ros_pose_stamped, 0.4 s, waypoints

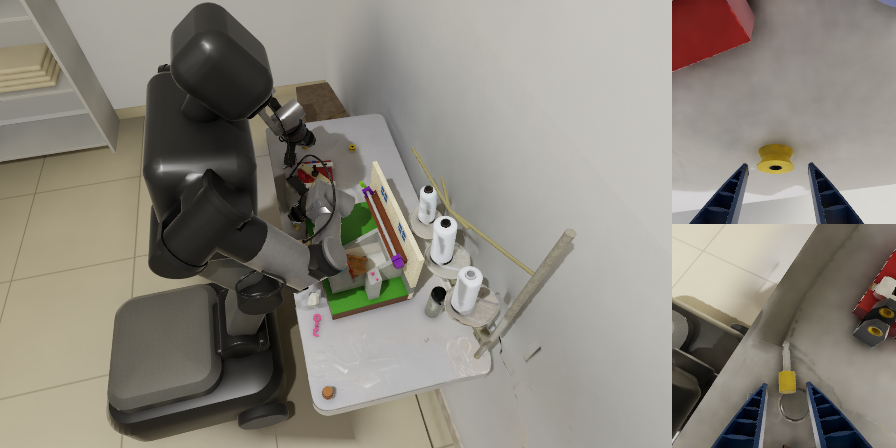R 182 160 24, -30 53 -79, 86 50 0, 29. L 263 492 25, 25 44 -86, -87 49 0, 43. Camera 115 -677 1085, 14 58 -80, 97 -23 0
right_pose: {position: {x: 0.1818, y: 0.1599, z: 0.0241}, orientation: {x: -0.472, y: -0.821, z: -0.161, w: 0.278}}
right_gripper: {position: 0.0288}
left_pose: {position: {x: 0.2627, y: 0.4917, z: 0.0252}, orientation: {x: -0.489, y: 0.832, z: 0.131, w: 0.227}}
left_gripper: {position: 0.0426}

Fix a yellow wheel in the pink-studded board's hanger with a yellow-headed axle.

right_pose: {position: {x: 0.1782, y: 0.1665, z: 0.0150}, orientation: {x: -0.472, y: -0.821, z: -0.162, w: 0.278}}
right_gripper: {position: 0.0285}
left_pose: {position: {x: 0.2665, y: 0.4956, z: 0.0141}, orientation: {x: -0.487, y: 0.834, z: 0.129, w: 0.226}}
